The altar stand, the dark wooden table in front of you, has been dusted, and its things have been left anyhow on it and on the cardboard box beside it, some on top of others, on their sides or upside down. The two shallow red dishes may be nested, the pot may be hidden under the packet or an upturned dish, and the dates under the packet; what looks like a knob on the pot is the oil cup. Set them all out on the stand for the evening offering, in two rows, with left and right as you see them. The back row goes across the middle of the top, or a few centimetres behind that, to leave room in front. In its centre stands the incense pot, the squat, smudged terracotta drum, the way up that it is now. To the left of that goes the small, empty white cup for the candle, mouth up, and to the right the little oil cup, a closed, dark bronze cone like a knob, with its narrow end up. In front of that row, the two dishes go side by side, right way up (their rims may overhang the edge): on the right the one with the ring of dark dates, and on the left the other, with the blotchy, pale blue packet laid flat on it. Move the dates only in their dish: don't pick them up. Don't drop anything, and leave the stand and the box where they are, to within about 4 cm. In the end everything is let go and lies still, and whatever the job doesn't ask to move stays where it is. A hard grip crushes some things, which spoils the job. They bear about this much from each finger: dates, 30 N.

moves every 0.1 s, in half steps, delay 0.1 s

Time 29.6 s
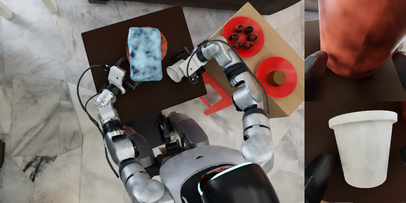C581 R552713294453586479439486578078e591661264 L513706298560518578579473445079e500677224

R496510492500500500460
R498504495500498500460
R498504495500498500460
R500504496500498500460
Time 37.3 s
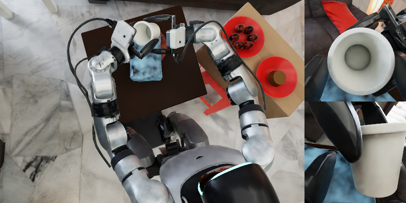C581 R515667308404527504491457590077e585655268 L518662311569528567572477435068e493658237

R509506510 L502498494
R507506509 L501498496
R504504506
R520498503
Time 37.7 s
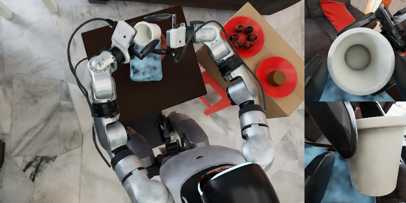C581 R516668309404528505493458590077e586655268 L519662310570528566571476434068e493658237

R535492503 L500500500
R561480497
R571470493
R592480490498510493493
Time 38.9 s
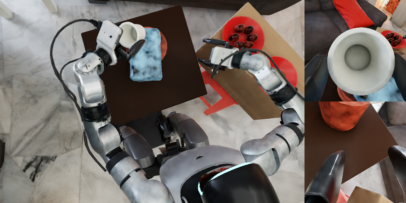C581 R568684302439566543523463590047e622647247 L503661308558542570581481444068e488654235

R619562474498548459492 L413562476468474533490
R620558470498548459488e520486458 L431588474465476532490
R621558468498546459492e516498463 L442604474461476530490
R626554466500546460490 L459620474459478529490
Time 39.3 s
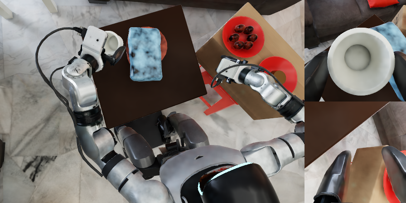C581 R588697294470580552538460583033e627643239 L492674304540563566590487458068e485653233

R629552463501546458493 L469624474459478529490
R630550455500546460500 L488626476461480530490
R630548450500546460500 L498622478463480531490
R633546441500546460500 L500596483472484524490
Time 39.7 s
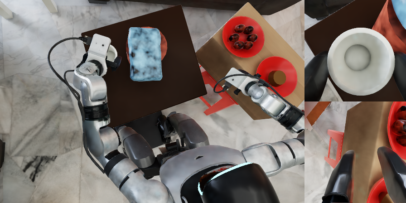C581 R609707286504584555549451572026e628645233 L491694301523582553595493470068e489657234

R635544437500546460500 L492574486483488517490
R631538436502544460500 L486550491491494512490
R623530439501540462500 L491540496495498507490
R594522450500530470500 L493526497
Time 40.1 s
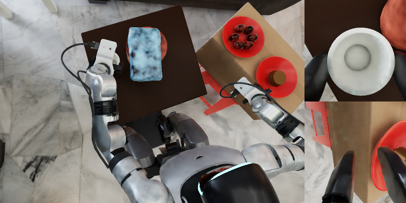C581 R629714276534580550556440557026e629650226 L490704299516586548597497474068e492659236

R569512464498520476500 L493520497
R541506477499510485500 L493510497
R528502483497504490500 L493508495
R517500489498502493500 L495506496
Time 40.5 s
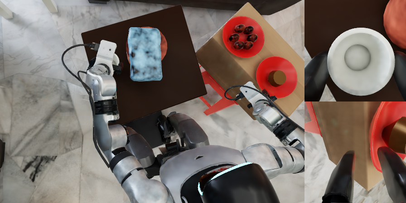C581 R635716273544576548555435552026e628652224 L490706299515587548597497474068e493660236

R514500492498500495500 L494504498
R514500490498500495500 L494504498
R517500489498500495500 L496504499
R511498493
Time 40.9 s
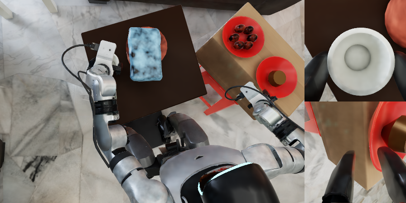C581 R636716272545576547555435553026e628652224 L490706299514587547597498475068e493660236

R507498498
hold
hold
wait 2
L500500500500500500514
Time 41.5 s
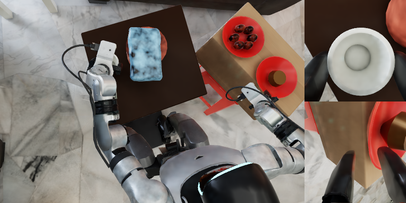C581 R637716272546575547554434553026e628652223 L489707299514587547597498475068e493660236

L500500500500500500512
L500500500500500500510
hold
hold
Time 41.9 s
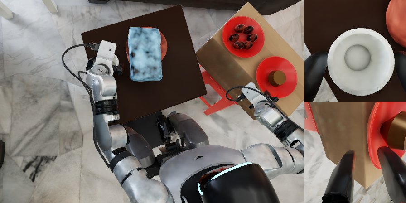C581 R637716272546575547554434553026e628652223 L490707299514587547597498475078e493660236

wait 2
R503504503 L498484493
R508508507 L496470483
R517514513500500496500 L493444467503504497500
R522520521 L493428457506508496500
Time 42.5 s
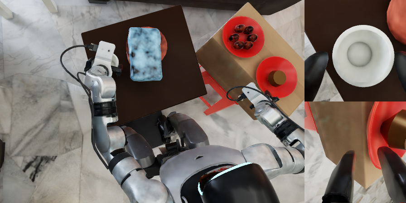C581 R639717273546575547554434553026e628652224 L488703296513587547597500475078e489661231

R521522519 L496430426517528489500
R517526511 L506442400525546484500
R512522507 L523450376527558485500
R508518507 L545442376529564485500
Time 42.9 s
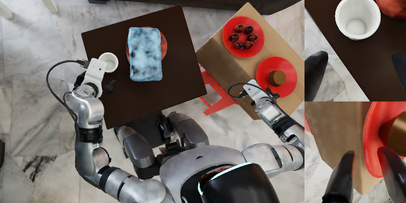C581 R642720276548575547553433553026e627654226 L485696278527583549590496457078e479661214

R505512504 L549442380522558491500
R499508502 L547444387518552496500
R497504501 L537452420515538499500
R495504502 L524462447511528500500
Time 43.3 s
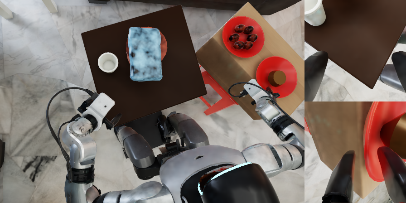C581 R643721276548575547553433553026e627655227 L493690256545578544573497431078e475660195

R497502503502500501474 L510472480508514501500
R497502501502500501474 L501484492504506501500
R497502501500500500487 L499492497
R496504499499500502494 L497496497
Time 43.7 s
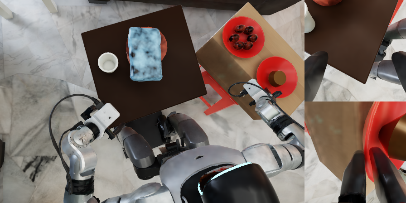C581 R643721277548574547552432552007e627655227 L495687254547577543568499426078e475658190

R497504497499500502494 L497496497
R497504497499500502494 L495496496
R496504499 L497498497
R497502497
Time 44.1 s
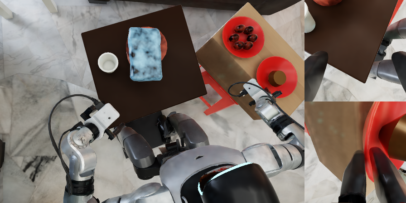C581 R643721277548574548552432552007e627655227 L494687254547577543568500427078e475658190

R498502499
hold
R500490500
R500480500
R499464504
R502452507
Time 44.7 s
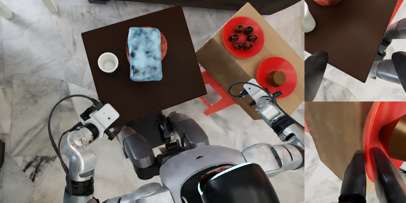C581 R642720276546576547554434553007e628653227 L494687254547577543568499427078e475657190

R505454508
R510458514507500492494
R507468520509500493494
R511476517507500492494
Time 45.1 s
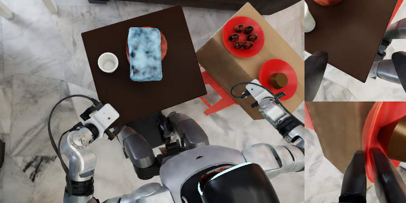C581 R641716275545577545555437554007e629650226 L494687254547577543568499427078e475657190

R511480515505498491494
R511480515505498491494
R511480515505498491494
R510482512505498491494
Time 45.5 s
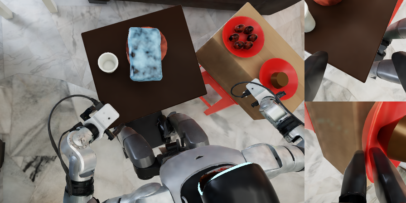C581 R642715275546577545555436554007e629650226 L494687254547577543568499427078e475657190

R508486512507500494494
R505490508504500495494
R505494504
R503498503
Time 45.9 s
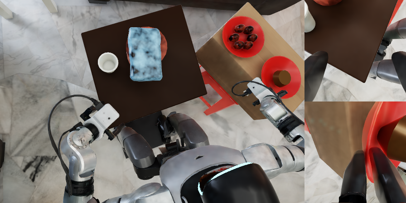C581 R643714276548575546553434553007e629649226 L494687254547577543568499427078e475657190

R500498504
hold
hold
hold
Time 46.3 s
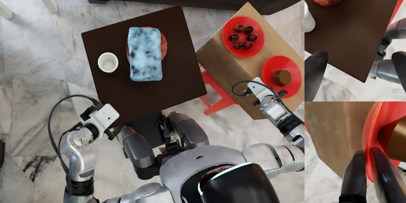C581 R643714277548574547553433552007e629649226 L494687254547577543568499427078e475657190

R484498498501488498494
R467496496501476496494
R438492494504456495494
R419490493504444495494
R411488492503442497494
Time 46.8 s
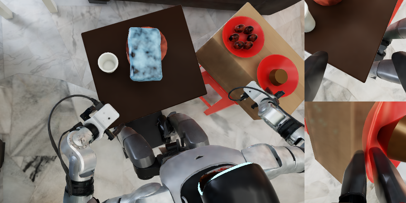C581 R636712276540572557538430561007e629646225 L494687254547577543568499427078e475657190

R411490492502446501494
R419492489501452503494
R424494486499454502494
R425494484499454504494
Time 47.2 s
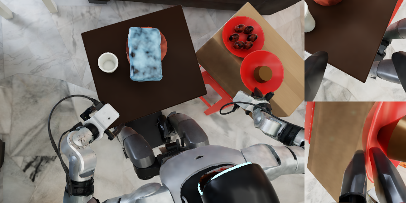C581 R623709275522570568517429568007e630641226 L494687254547577543568499427078e475657190

R423494484497452503494
R415494481496448505494
R411496481496444505494
R403496479496438505494
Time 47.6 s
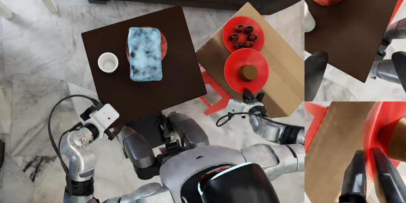C581 R610707275500570572495429570007e629637229 L494687254547577543568499427078e475657190

R398496477494436504494
R403496474495438502494
R410498473495442502494
R417500471495446502494
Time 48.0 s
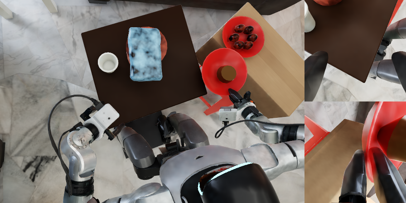C581 R595705274474570567469428563007e629635233 L494687254547577543568499427078e475657190

R417502471493448502494
R415502470493448502494
R416504468493448502494
R413506465492448504494
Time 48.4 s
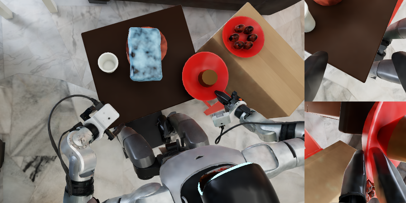C581 R581704271454570555451429550007e628637235 L494687254547577543568499427078e475657190

R415506464493448502494
R415508464494450500494
R413508463494450500494
R415508464494454500494
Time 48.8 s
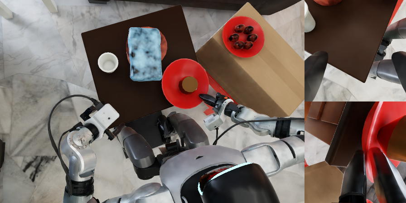C581 R566704268440570538438429533007e627644237 L494687254547577543568499427078e475657190

R422508464494458500494
R421506466492462499494
R418504467493464502494
R412504471493466502494
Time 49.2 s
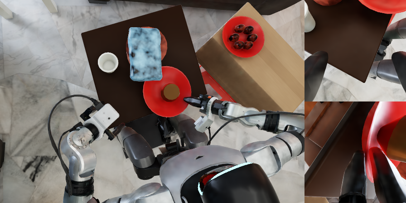C581 R552705266433570523432429518007e622654242 L494687254547577543568499427078e475657190

R411504475494468500494
R402504482494472500494
R397504485494474500494e419562540
R404514489494480500494e416554535
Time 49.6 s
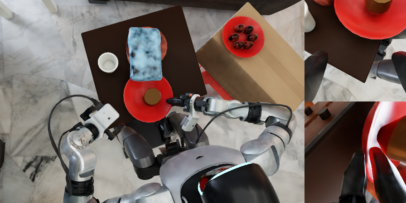C581 R536705264430570511430429507007e613663249 L494687254547577543568499427078e475657190

R414522495496484499494
R449530498496490499494
R473532492496494500494
R490522488
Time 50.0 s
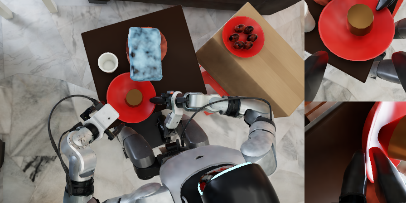C581 R527711266431572507428431504007e603669253 L494687254547577543568499427078e475657190

R484508485496496505494
R489504483497496501494
R490502481496496500494
R492502482496496499494
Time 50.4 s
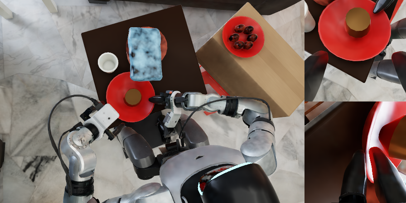C581 R526712266429570508430429502007e602670252 L494687254547577543568499427078e475657190

R493502480494496500494
R494502481494496500494
R494502481494496500494
R496502483494496498494
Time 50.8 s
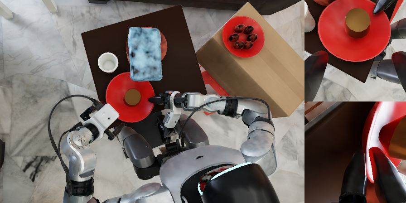C581 R525712266429570508430429503007e602670252 L494687254547577543568499427078e475657190

R497502486
R498500489
R498500493
R500500496
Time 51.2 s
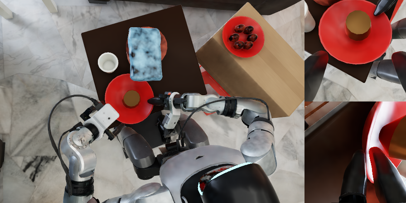C581 R525712265429570506430429503007e601670253 L494687254547577543568499427078e475657190

hold
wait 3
R500500500500500500514
R500500500500500500514
R500500504502502501511
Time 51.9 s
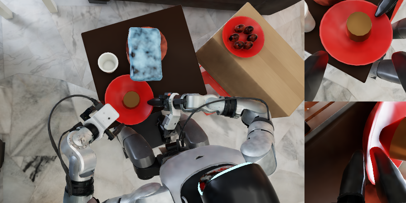C581 R525713263431572503428431503018e601670252 L494687254547577543568499427078e475657190

R498496510
R498494510
R497494507
R499496504
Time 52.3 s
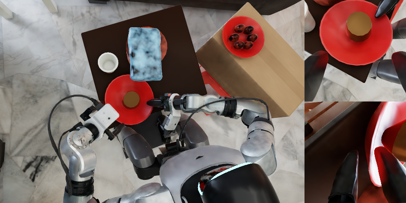C581 R525713263430571504429430504019e602670252 L494687254547577543568499427078e475657190

R507490503
R515482501
R530466499495500502500
R538454495488500504500
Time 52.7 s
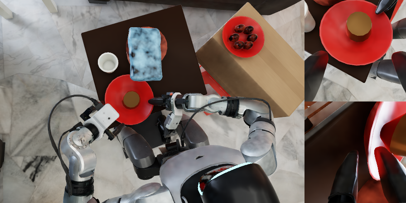C581 R528710265430571506429430503019e605668253 L494687254547577543568499427078e475657190

R534424500467500513509
R521398506450500524509
R510374519440502535522 L506508507500504500500
R505360532438504541518 L512518513501508498500
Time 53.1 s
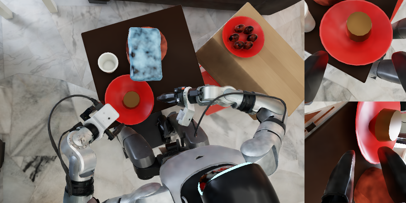C581 R533696266423564491436426520034e610661254 L495687254548577543568499426078e475658191

R504354546439506548527 L527544531501520498500
R507350556442508551519 L540566543500528500500
R511350566447508555527 L540568541497528501500
R514350571450508558518 L537564527495524502500
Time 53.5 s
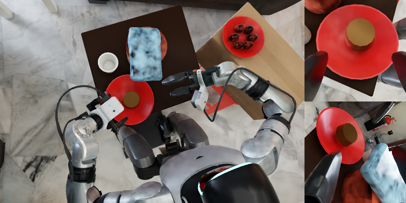C581 R534673273410536477457424549068e610656257 L500695261554575538558500418078e476662197

R518362571454508560510 L522542515495516502500
R520372567459506557500 L516526508497512503500
R518402554472506545500 L507510503499506502500
R517428541481504533500 L506504502
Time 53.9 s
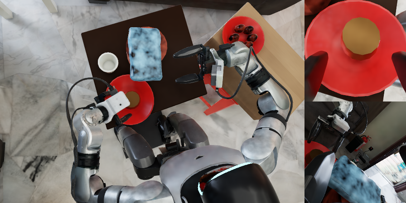C581 R536653283403500475482429569077e607656260 L503700262555577532552498415078e477664202

R512460524491502518500 L505498504
R508476514498502510500 L505498504
R504486508 L506498502
R502488505 L506498502
